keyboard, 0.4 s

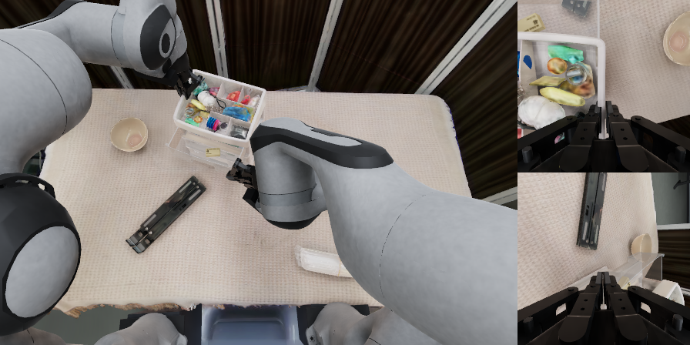R -61 666 252, -69 66 30, -58 -75 31, 1. L -198 619 475, 0 100 -1, -95 0 32, 5. Camera 842, 0 93 37, 100 -1 0

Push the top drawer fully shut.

R> d6 w21 e6 x1 L> x5
